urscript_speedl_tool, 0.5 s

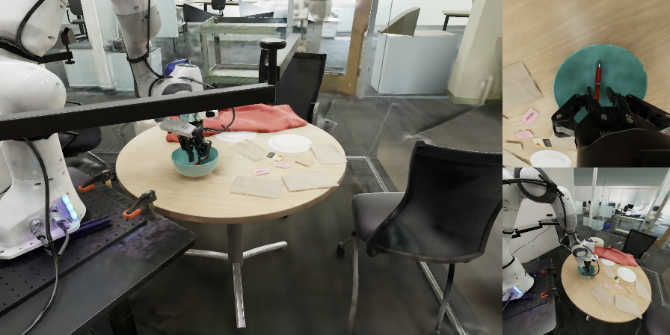R -202 592 1108, 0 100 0, -85 0 53, 41. Camera 632, 0 49 87, 100 0 0

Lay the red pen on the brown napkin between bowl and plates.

speedl(in_tool([0.000, 0.000, 0.018, 0.00, 0.00, 0.01]), a=5)
rq_move(146)
